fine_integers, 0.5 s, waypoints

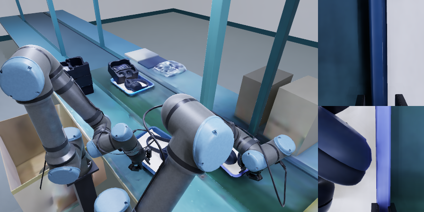R 605 -343 44, 5 37 -93, -13 -92 -38, 11. L 266 -17 41, 37 4 -93, 92 10 38, 34. Camera -140 -644 905, 51 65 -56, 79 -62 0
60455,-34259,4401,-27505,1923,-331,1107,26587,-1717,4099,19004,21268,4102,3373

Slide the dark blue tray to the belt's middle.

60208,-34574,5201,-27490,1915,-304,3519,25745,-1819,5899,19037,21256,4086,3458
